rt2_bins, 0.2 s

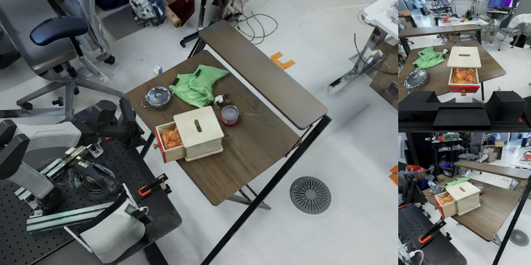R 370 40 133, 84 -18 -51, -20 -98 1, 43. Camera 176 -666 1277, 28 46 -84, 86 -52 0

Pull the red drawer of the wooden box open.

1 128 128 128 128 128 128 106
